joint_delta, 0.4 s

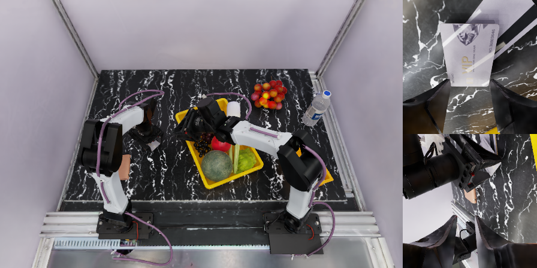R joints 46 106 74 -2 -17 70, 298 119 164, 34 77 -54, -7 -55 -83, 23. L joints -12 108 70 -48 -8 -62, 322 234 23, 8 12 -99, 78 -63 -1, 53. Camera -172 14 963, 50 1 -86, 0 -100 -1

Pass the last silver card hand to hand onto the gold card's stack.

R500500500500500500501 L502484514485497502493
